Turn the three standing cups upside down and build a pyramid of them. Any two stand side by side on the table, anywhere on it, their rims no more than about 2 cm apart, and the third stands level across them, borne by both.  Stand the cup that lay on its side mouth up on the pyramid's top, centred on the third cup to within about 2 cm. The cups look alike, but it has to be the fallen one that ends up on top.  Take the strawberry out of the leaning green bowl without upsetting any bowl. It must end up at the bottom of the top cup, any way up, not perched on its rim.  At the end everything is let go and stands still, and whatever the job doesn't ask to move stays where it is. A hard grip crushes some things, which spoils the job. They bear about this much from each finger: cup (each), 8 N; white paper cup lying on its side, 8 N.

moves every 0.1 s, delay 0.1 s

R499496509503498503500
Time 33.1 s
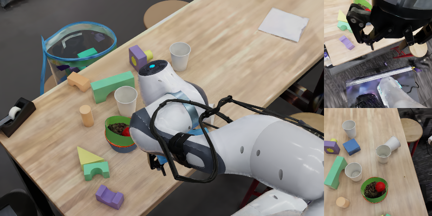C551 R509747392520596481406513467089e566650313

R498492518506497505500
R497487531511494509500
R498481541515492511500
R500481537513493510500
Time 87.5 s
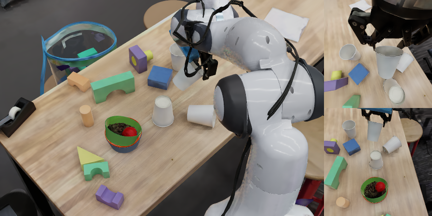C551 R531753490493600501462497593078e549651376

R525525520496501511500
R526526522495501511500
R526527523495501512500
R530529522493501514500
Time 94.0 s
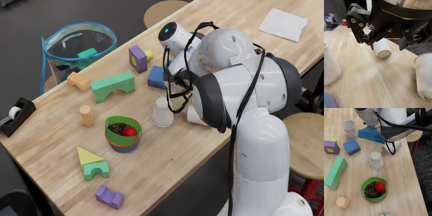C551 R547772495550585516471499596089e539656385

R499501502
R499501502
R500502503499496500500
R501503505499493500500
R502507505499489499500
R503510504499487499500
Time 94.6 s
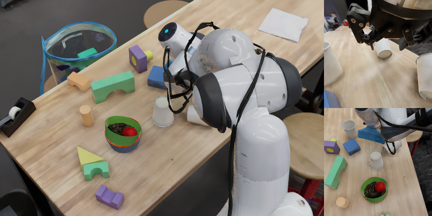C551 R547773496550585518468498595089e539656385

R502513501498490500500
R502514499498494500500
R501510499498496500469
R501506499498497500469
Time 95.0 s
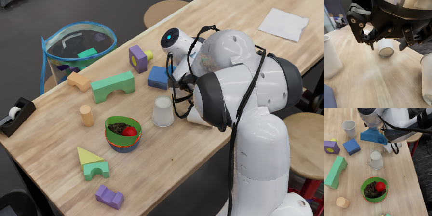C551 R547776497548585522461498592088e540657386

R501503499498498500473
R502501499499498499483
R502500499499498500493
hold
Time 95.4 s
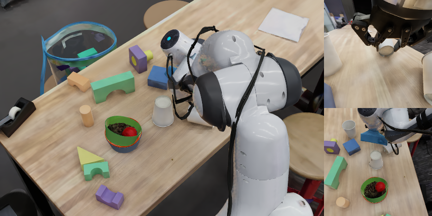C551 R547777497548585522460499592059e540657386

hold
hold
hold
hold
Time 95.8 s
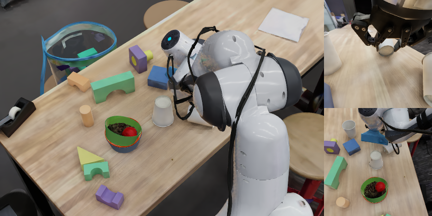C551 R547777497548585522459499591059e540657386

hold
hold
R503498501
R508497503
R511497505
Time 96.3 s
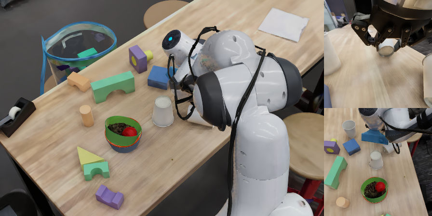C551 R548777497548585523458499591059e540657386

R513497506
R509502505
R504506504
R500511503
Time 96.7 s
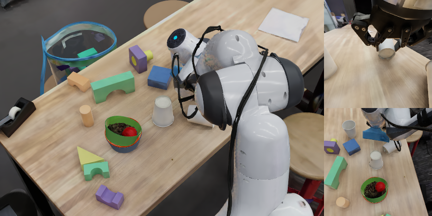C551 R552777498548585523458499591059e541657386

R498515502
R498514502
R498513502
R498513502
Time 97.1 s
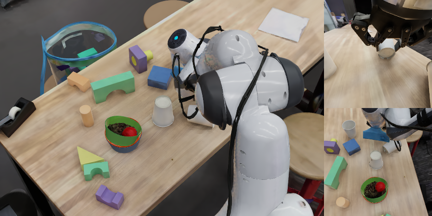C551 R552778498548585523458499591059e541657386

R498513502
R497499502
R496486501
R492483500497500504500
R489481499495500508500
R483479498492500514500
R481478497489499518500
R479477495487499520500
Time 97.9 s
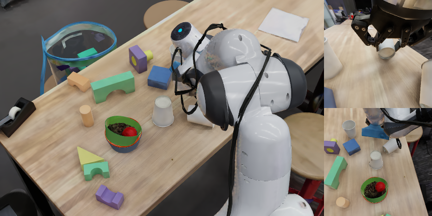C551 R548775498539590519458499591059e542656385

R479477494486499521500
R476477493485499522500
R474478492485498523500
R473480492484498523500
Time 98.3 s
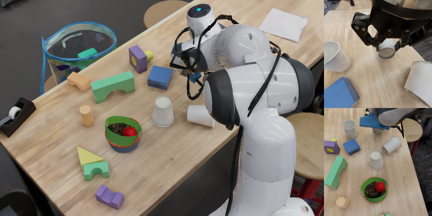C551 R543771497517598508457500590059e545655384

R472481493484498524500
R471483494484497524500
R470486496484497524500
R470489497484497525500
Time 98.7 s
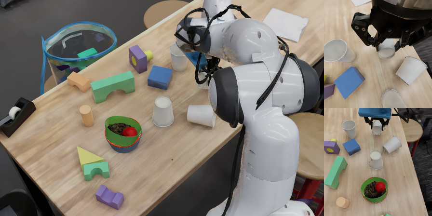C551 R536766494494600495455501589059e548656385

R469490498484497525500
R469491499484497526500
R469491500484497526500
R469492500484497526500
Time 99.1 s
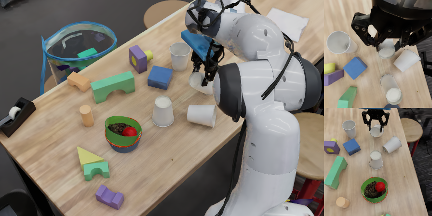C551 R530764491470594482453502588059e551660391

R469493500484497526500
R469493500484497527500
R470493500484497527500
R471493500485497527500
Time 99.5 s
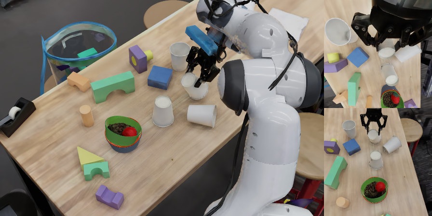C551 R522764490449580469451503587059e555666399

R473493500486497526500
R478492502489497520500
R481491502490497518500
R482489501491497516500
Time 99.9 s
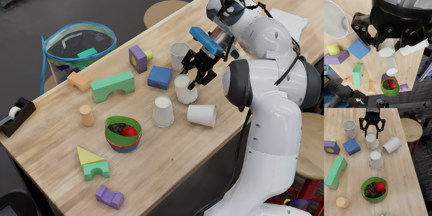C551 R516765489434564460450501586059e559675406

R483488500491498515500
R485489500491498514500
R486489500492498514500
R486489500492498514500
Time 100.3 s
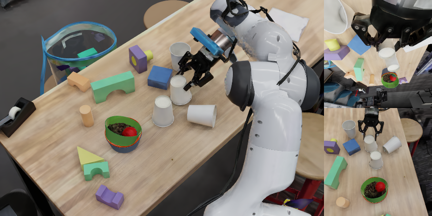C551 R512765488427553456449501586059e562680410

R488488500493498513500
R491488501494498510500
R494487501496498507500
R496487501497498505500
